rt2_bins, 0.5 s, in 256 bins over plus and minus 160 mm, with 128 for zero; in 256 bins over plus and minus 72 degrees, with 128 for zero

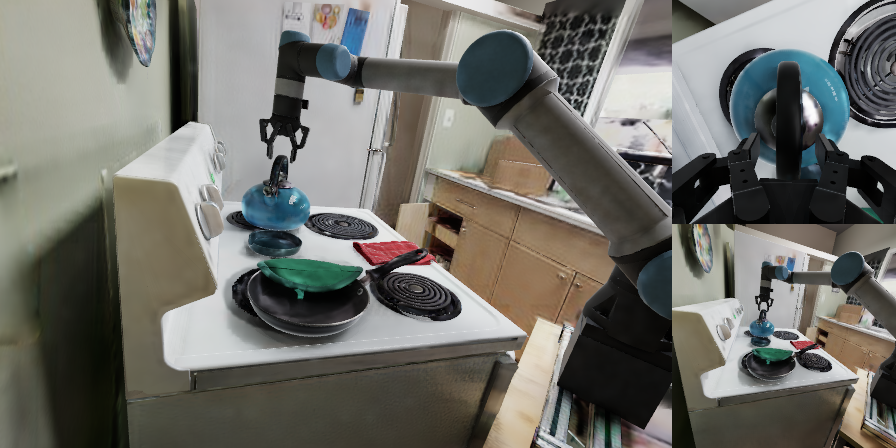R 827 190 193, 3 1 -100, -81 -59 -3, 51. Camera 134 823 323, 57 -76 -31, -76 -63 14

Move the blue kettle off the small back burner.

0 128 128 127 128 128 128 216
